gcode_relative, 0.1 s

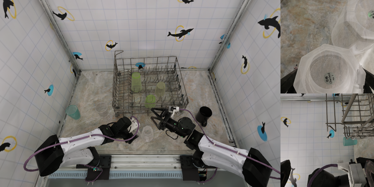R 200 -42 242, 56 83 -3, -2 -2 -100, 95. L 161 74 75, 33 -49 -81, -81 -59 3, 71. Camera -171 15 971, 57 2 -82, 0 -100 -2

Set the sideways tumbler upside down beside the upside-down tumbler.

T2 G91 G1 X0.4 Y-0.2 Z0.7 A0.0 B0.0 C0.0 S69.0
